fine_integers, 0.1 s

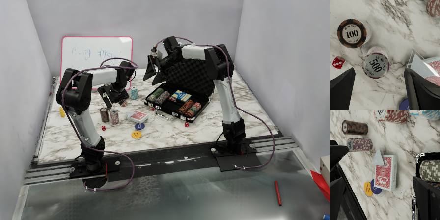R 396 18 159, 13 84 -53, 49 -52 -71, 84. L 285 203 110, 55 30 -78, 51 -86 3, 61. Camera -797 143 928, 77 -13 -63, -17 -99 0
39626,1753,15866,-21043,-4689,-4386,8438,28523,20336,10959,-27286,-7596,-9629,6109

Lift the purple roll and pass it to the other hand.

39626,1753,15866,-21043,-4689,-4385,8576,28343,20653,6935,-27245,-7204,-9059,6173
